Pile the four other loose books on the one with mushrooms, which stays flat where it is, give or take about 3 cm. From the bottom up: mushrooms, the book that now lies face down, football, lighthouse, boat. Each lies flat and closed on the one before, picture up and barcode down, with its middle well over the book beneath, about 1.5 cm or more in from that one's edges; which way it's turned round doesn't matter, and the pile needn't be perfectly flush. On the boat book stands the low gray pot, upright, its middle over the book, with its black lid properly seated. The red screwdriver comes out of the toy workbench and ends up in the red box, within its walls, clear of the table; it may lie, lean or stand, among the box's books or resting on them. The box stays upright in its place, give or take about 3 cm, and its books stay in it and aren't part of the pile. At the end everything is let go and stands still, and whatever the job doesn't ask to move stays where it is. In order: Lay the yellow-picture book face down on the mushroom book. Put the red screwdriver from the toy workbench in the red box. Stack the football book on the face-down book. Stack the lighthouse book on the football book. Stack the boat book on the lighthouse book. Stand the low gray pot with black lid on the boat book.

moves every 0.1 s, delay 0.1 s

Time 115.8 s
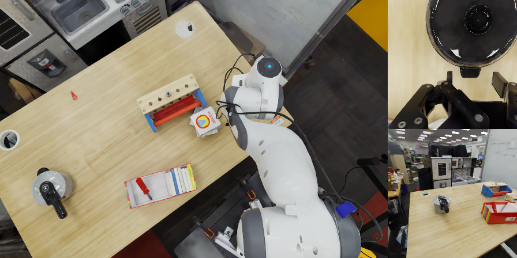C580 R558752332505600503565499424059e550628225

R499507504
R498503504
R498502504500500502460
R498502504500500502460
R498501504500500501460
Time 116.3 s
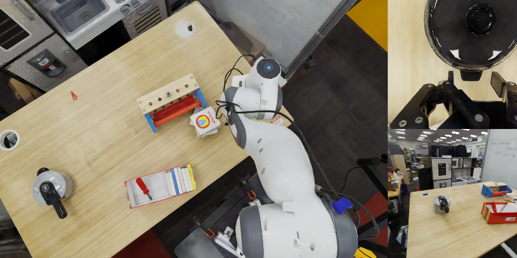C580 R558753332504600503565500424046e550629227

R499501503500500500460
R499497503500500500464
R500495503500500500474
R500482502500500500474
R500470502500500500474
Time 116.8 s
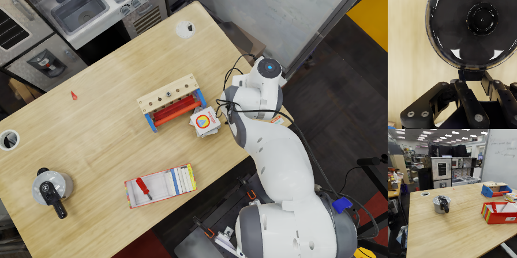C580 R558753333504600504565500424027e550629226

R500457500
R502448497
R503444494
R504444492
R504458491498502499490
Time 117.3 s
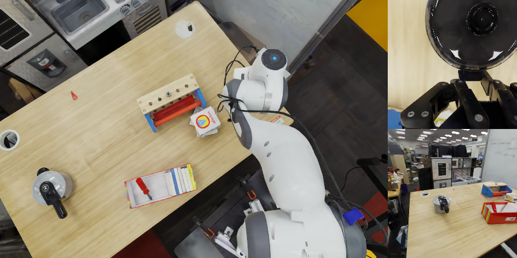C580 R557739335502600505566502425027e552626223

R504473490498502498490
R504486491498502498490
R504493491498503497490
R504495492498503497490
R504495492498502497490
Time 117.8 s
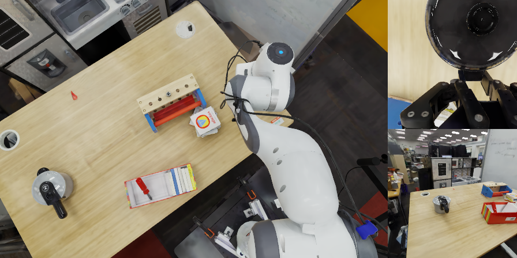C580 R557734334502600504566502425027e555625220

R503494493
R501494495
R500495497
R500497498
hold
